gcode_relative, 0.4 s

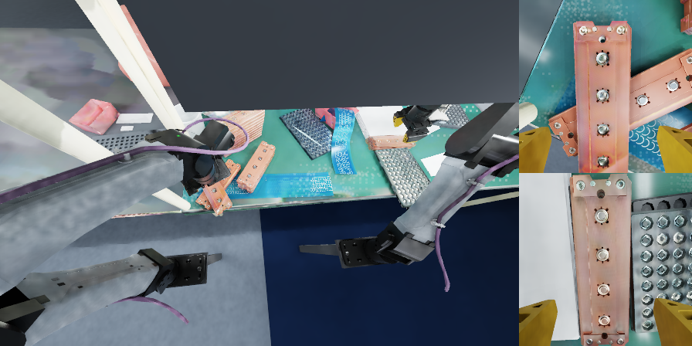R 407 -558 90, -3 -25 -97, -100 3 2, 68. L 253 198 92, 27 16 -95, 48 -88 -1, 77. Camera 44 71 557, 42 -8 -90, -8 -100 5

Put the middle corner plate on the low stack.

T1 G91 G1 X0.5 Y-1.1 Z-0.1 A-0.2 B-0.1 C-0.2 S69.3
T2 G91 G1 X-1.1 Y1.0 Z-24.4 A-1.1 B1.4 C-0.1 S76.2
